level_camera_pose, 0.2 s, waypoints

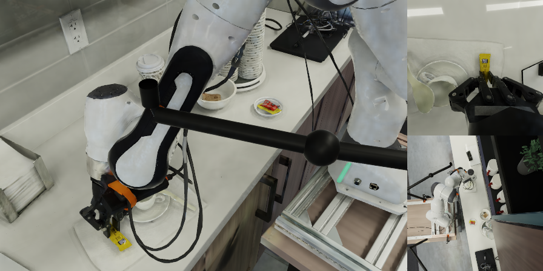R -221 703 453, -11 97 -21, -70 -23 -67, 22. Camera 729, -1 68 74, 100 2 0
R445676363489597479430477433022

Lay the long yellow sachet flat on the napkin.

R445675363489597479430477432042
